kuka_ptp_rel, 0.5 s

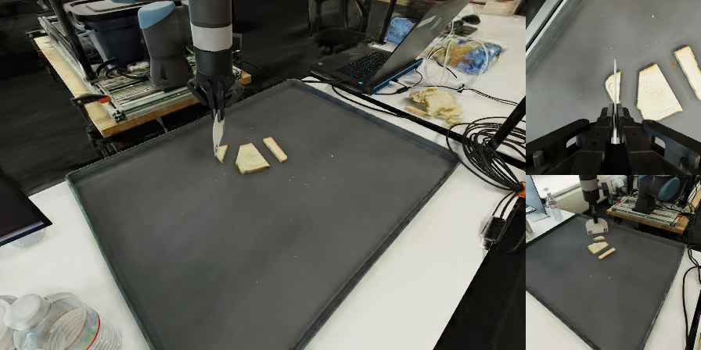R joints -207 -86 125 -128 -93 -160, 440 -87 135, -4 -4 -100, 72 69 -6, 3. Camera 908 -357 468, -52 46 -72, 66 75 1

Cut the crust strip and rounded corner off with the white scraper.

PTP_REL {A1 2.91, A2 5.00, A3 -3.09, A4 2.81, A5 -10.97, A6 1.69}
GRIP(0.1)
